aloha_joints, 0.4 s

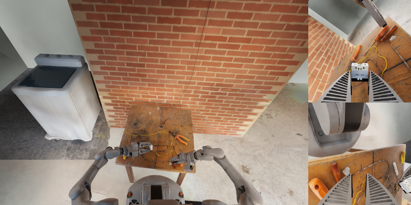R joints -58 -67 -23 -107 -32 52 44, 427 -133 81, 18 60 -78, 14 77 63, 31. L joints 48 55 42 -81 3 -41 -31, 540 59 113, 35 -86 -37, -65 6 -76, 40. Camera -93 46 1293, 70 -2 -71, -1 -100 2
[0.829, 0.955, 0.727, -1.416, 0.048, -0.717, -0.539, 0.33, -1.004, -1.171, -0.399, -1.864, -0.551, 0.916, 0.767, 0.26]

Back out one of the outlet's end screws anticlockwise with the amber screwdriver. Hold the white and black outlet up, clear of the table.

[0.829, 0.955, 0.727, -1.416, 0.048, -0.717, -0.539, 0.24, -0.472, -0.958, -0.741, -1.670, -0.789, 1.382, 0.800, 0.26]
